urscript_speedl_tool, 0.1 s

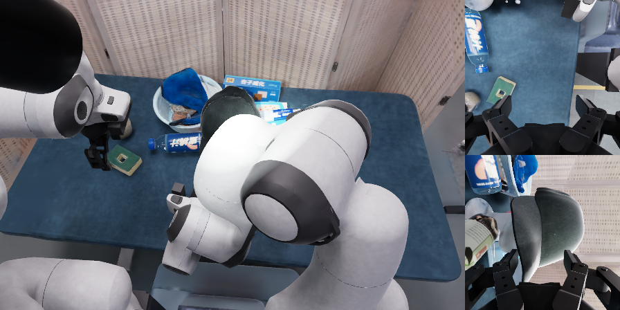R -35 815 508, 28 9 96, 2 -100 9, 60. L -295 687 453, 2 100 -2, -4 -2 -100, 85. Camera 996, 0 84 54, 100 0 0

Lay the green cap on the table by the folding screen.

speedl(in_tool([-0.001, -0.002, -0.004, -0.01, -0.06, 0.01]), a=5) # right
rq_move(195) # right
speedl(in_tool([0.000, 0.000, 0.000, 0.00, 0.00, 0.00]), a=5) # left
rq_move(0) # left
